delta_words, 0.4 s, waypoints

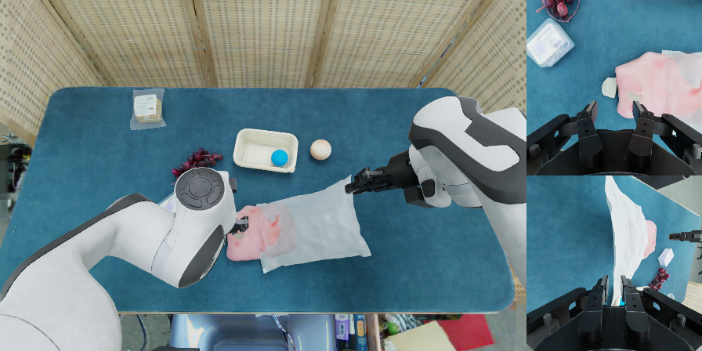R 225 670 237, -60 80 -4, -80 -60 -5, 18. L -95 737 150, -3 100 2, 100 3 6, 50. Camera 860, 1 93 37, 100 -1 0

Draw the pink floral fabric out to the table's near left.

R close 18 L right 22 down 35 away 10 tipnear 1 tipright 2 close 1
